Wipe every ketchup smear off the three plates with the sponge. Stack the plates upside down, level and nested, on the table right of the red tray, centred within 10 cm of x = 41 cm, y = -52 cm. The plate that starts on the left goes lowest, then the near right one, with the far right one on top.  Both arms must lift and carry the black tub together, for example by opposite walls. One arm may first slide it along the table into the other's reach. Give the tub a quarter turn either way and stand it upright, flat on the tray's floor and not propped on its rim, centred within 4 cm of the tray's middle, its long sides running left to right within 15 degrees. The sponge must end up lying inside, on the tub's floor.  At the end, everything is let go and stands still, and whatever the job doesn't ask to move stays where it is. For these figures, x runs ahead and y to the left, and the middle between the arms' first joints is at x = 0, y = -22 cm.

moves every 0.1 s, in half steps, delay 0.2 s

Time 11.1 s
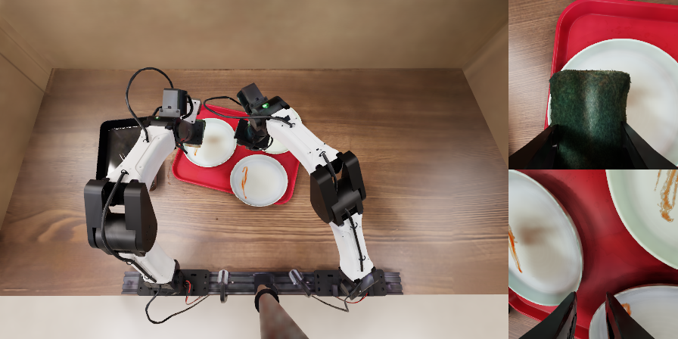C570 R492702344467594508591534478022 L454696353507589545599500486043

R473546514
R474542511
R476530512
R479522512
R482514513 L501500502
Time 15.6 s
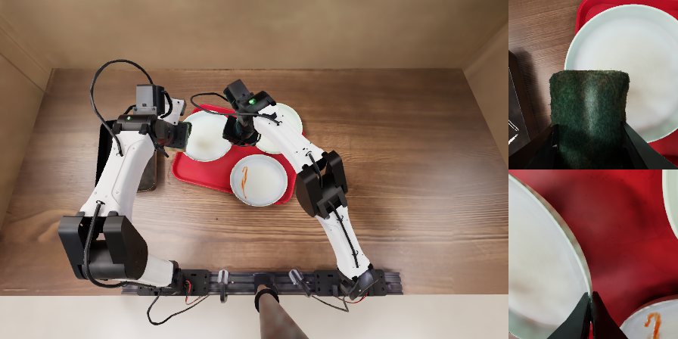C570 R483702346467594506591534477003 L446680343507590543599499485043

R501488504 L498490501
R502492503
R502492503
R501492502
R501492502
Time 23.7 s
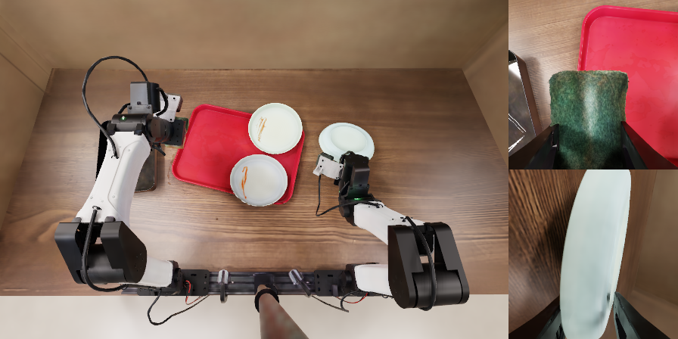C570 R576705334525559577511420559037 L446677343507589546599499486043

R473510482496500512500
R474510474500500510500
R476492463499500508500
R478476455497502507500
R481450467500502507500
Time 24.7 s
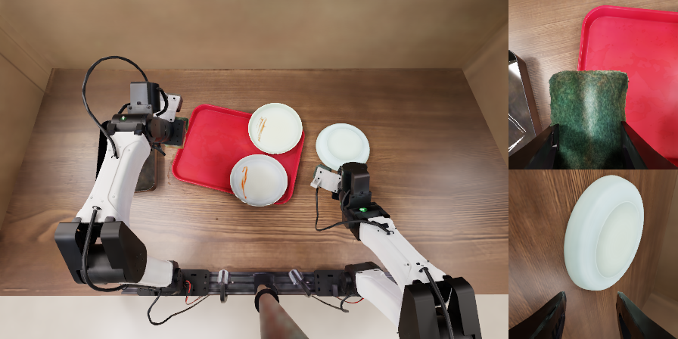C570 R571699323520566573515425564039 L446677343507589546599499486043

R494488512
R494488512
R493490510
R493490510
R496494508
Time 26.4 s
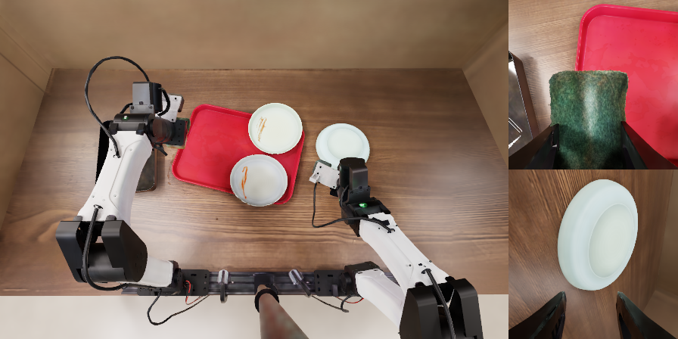C570 R569697323519569570525428564039 L449678343508589544599498485043

R454494501494524553500 L570526485491496501500
R453496499492526555500 L568528481491494501500
R453498496489528554500 L565528478491494501500
R453498496488530552500 L565526478492494503500
R452498495488530552495 L564526477492494503500
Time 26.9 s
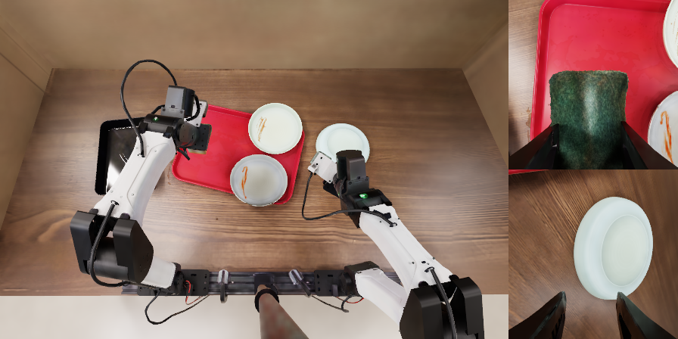C570 R563696322509578562554443563039 L465683340509591539599497484043

R452500495487532551495 L563526475495494503500
R454500491484534550500 L561526472495494503500
R454500491483534549500 L560524470496494505500
R455500488482534547500 L560524470496494505500
R455500488481536545500 L558524468497494507500
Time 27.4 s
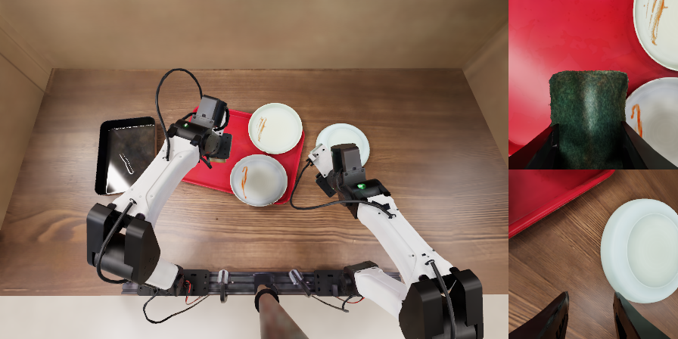C570 R556696320499585553578468553034 L479687334509593536599497484043

R455502485478536545500 L556524465497494507500
R455502485477538543500 L557524462497494507500
R457502484476538542495 L554522462499494506500
R457502484476538539495 L551522461500494507500
R458502483475540537500 L540518469502494506500
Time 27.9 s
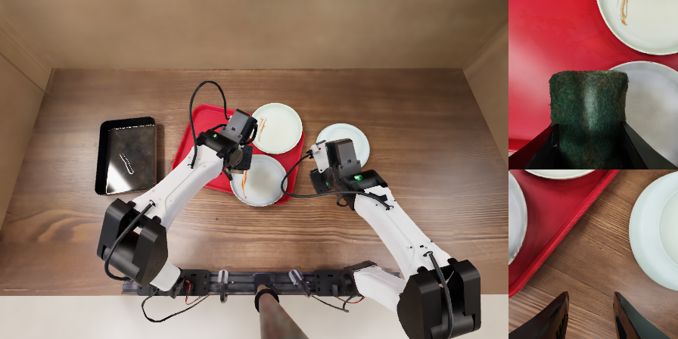C570 R549697317490591541593494535032 L492691327507594533599499484043

R457502481475540537500 L530514476502494506500
R459502480472540537500 L514510488502494506500
R459502480470540534500 L505506494502496506500
R459502480469542532500 L500504497
R459504480470542531500 L500504497
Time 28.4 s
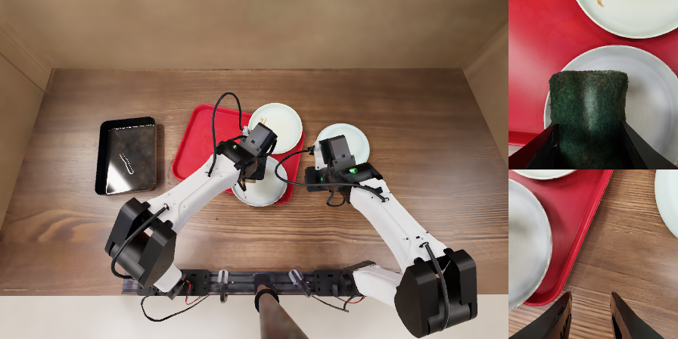C570 R543697314482594530598514512030 L498694322505594533599500485043

R462504478469542529494 L500504497
R464504477468542528494 L500504497
R471502484476530522500
R472500485478528518500
R474502484477526516500
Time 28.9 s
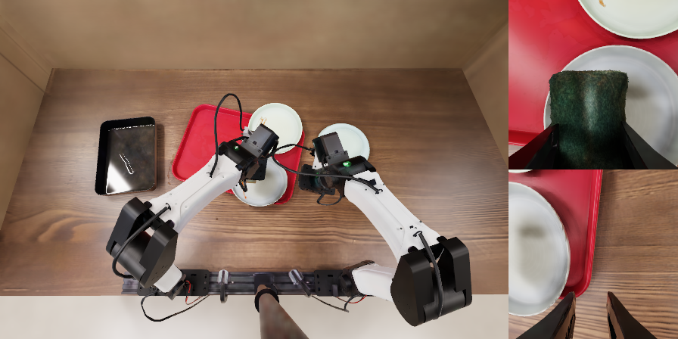C570 R537698310474595517594529480024 L498694322503594534599502486043

R474502484477526516500
R482502488485518513500
R482500488486518512500
R481502487484518512500
R478502483481520511500
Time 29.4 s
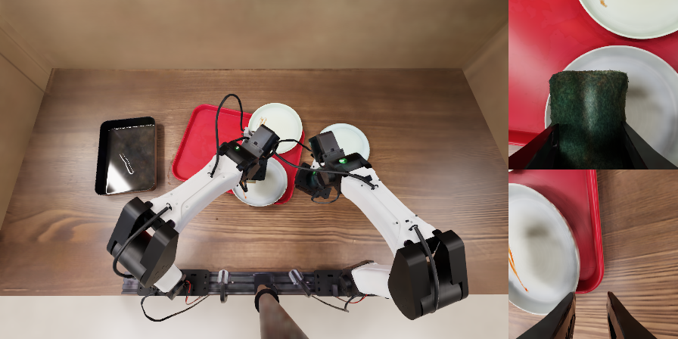C570 R534699308471595512588532464024 L498694322503594534599502486043

R481504487483516510500
R485502489485514510500
R490500493491508509500
R491500494495504506500
R494500495496500505500
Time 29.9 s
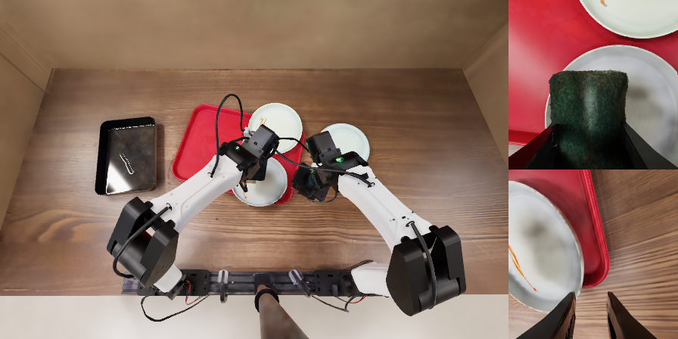C570 R532699306468595506582531452024 L498694322502594534599502486043

R494500495
R494500495
R495500496
R498500497
hold
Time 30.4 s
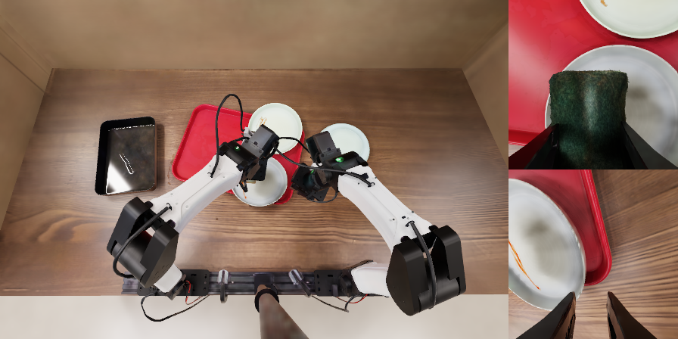C570 R531699306466594506581532451024 L498694322502594534599502486043

hold
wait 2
R497508502
R494518502
R486534500
R478546501498500497500
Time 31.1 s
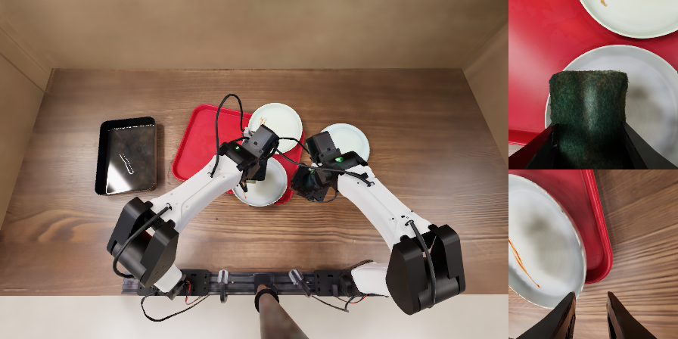C570 R530700306466594504581532451024 L498694322502594534599502486043

R481556491494502495500
R486560488494504495500
R492550489495504493500
R495544489495504493500
R497536490495504493500 L500502497
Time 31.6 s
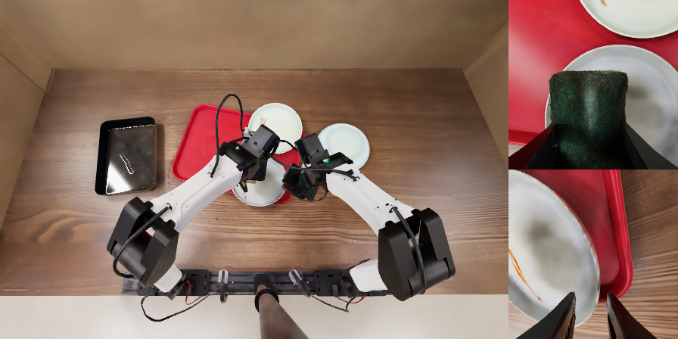C570 R525706308465593505582534453024 L498694322502594534599502486043

R500530490495504493500 L500506497
R506524488497504495500 L504520495500500497500
R509520491497504495500 L505532494
R510518490498502494500 L506548491
R509518489498502494500 L505558489
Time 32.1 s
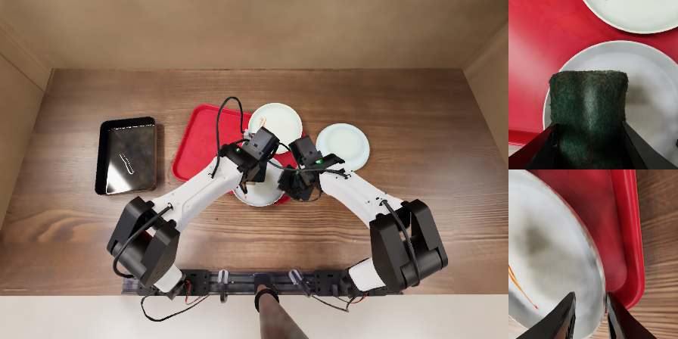C570 R522709308465593504581533452024 L498697321502594534599502486043

R509516489 L503560490
R509516489 L500556490
R509512491498502497476 L504538488502498496500
R507508495499502498476 L507524485507498495500
R503504498499500498494 L513512474512500496500
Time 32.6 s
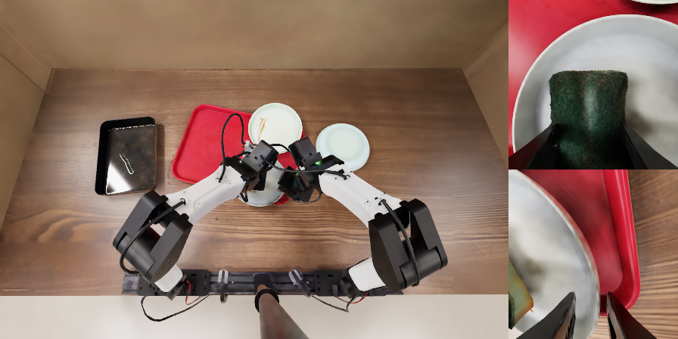C570 R523711307466594504582531451006 L498709319503594534599502486043

L517508461515500497500
L514508461509500496500
L509512464
L495518486486502498500
L485520503477502499500
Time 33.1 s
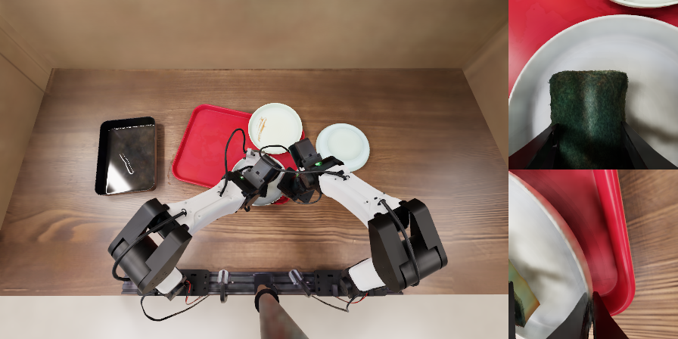C570 R524711307467594503581530450003 L499709318503588547599503488043

L486522515470504499500
L489520525466504500500
L493512525474504501500
L497506524481502501500
L503482515493502500500
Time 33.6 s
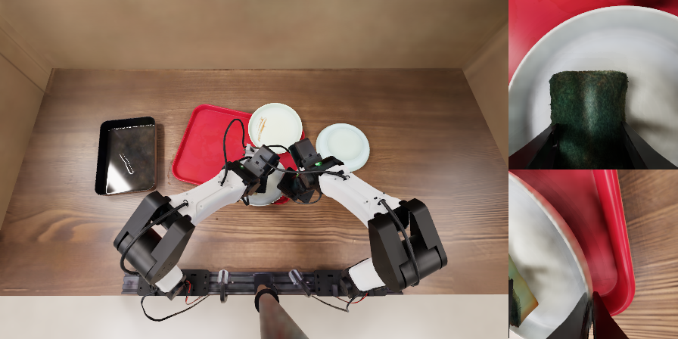C570 R524711307467594503581530450003 L499710319503595532599501486043

L508456514503502498500
R500496503 L504428512508500494500
R500496503 L501404512513500494500
R500494503 L504396517516500491500
R500484503 L500388517519500489500
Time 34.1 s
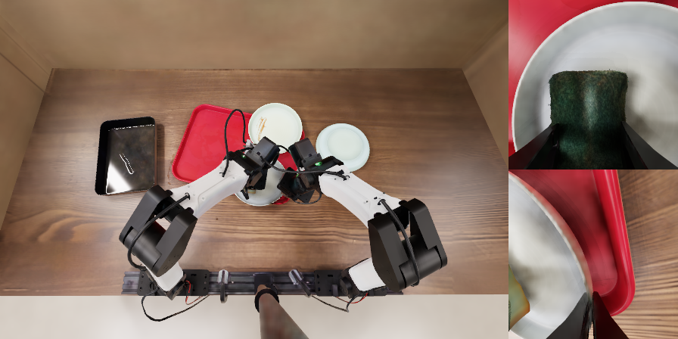C570 R524711307467594503581530450003 L497708318500597526599504486043

R500474503 L487388506517500490500
R497466507 L480388499516500491500
R495446511505502504497 L475378496516500491500
R495426513508502504497 L466372490516500491500
R491420519512502506497 L468388496516500491500
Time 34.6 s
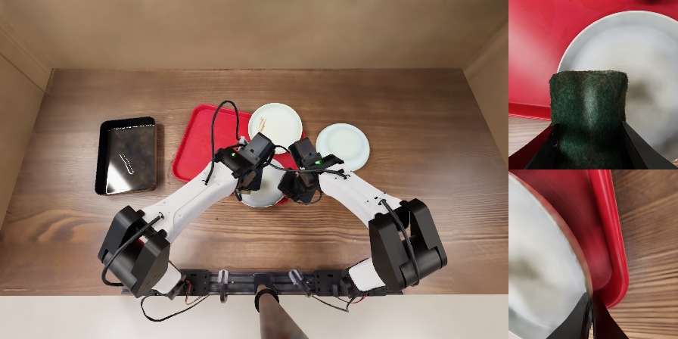C570 R525710305469595499583526450003 L493691313500596527599504485043

R487420526516502508498 L475404506517500490500
R487440524513502508498 L488436514514500492500
R488456518510502507497 L493454515511500492500
R489466515510502507498 L497462517511498492500
R490466514510502507498 L497462517511498492500
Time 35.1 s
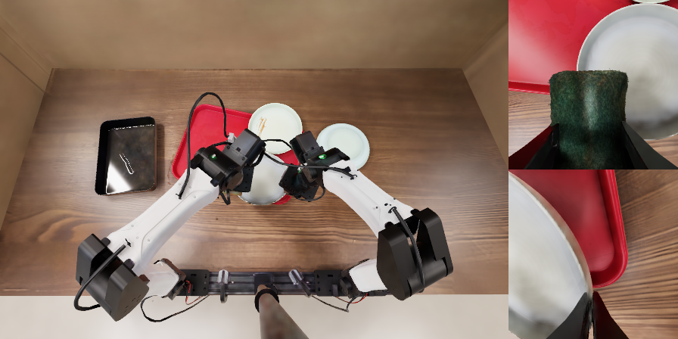C570 R525702306470595500583526450003 L488680309501596529599503485043

R490466514509502506498 L499462516511498492500
R490468514509502506498 L499462516511498492500
R490472514509502506498 L500466514510500493500
R493482507505502504498 L500478510505500497500
R497492502 L501492504
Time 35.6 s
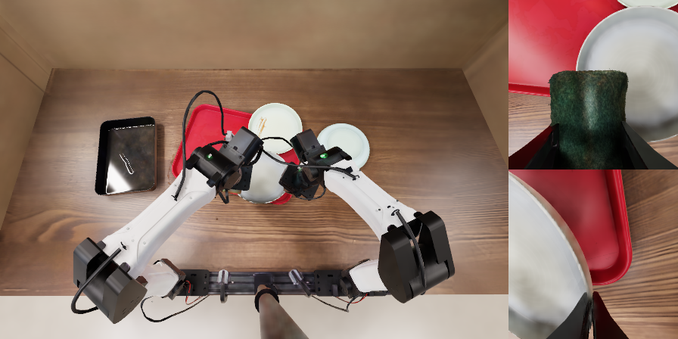C570 R525700307469595502582528451003 L488677310503595532599501486043

R498498501
R497500500
hold
R503494505500498497498
R509488509504494492498
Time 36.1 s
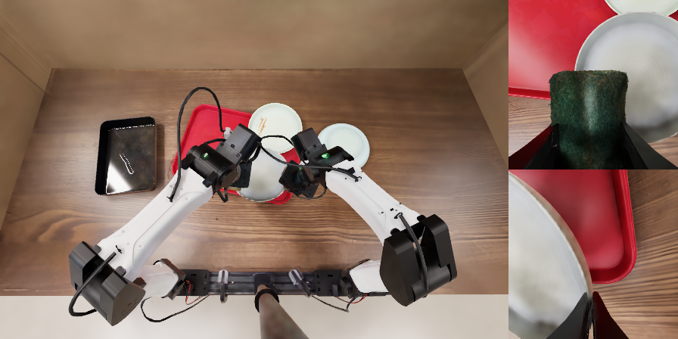C570 R524698307468595504582530451003 L488675311504594533599500486043

R522474521511486480498
R534464530515480470498
R542454542521472463498 L501504502
R548454547523468457498 L501504502
R554462548523466452498 L500504500
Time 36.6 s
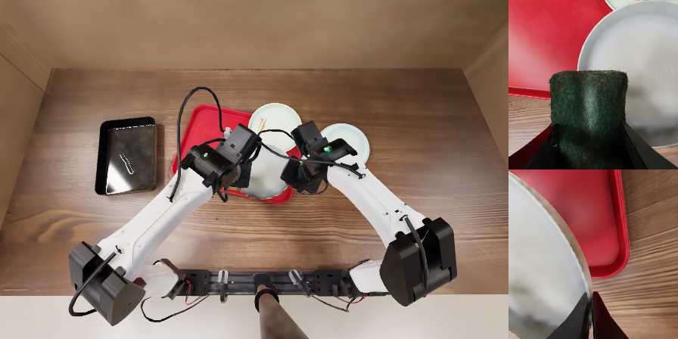C570 R527690310477597507587524457003 L488675311504594533599500486043

R556470548521464451498 L500504500
R558474547520464449498 L500504500
R559474549519464447498 L500504500
R559474549518466446498
R559474549518466446498
